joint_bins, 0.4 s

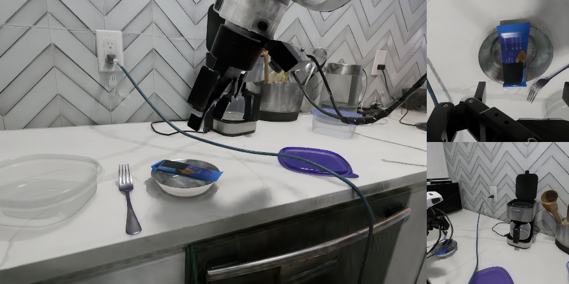R joints 6 -31 0 -152 15 141 -37, 448 69 133, 31 19 -93, -53 85 0, 87. Camera 44 316 254, 79 -52 -31, -54 -84 5

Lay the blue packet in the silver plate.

done
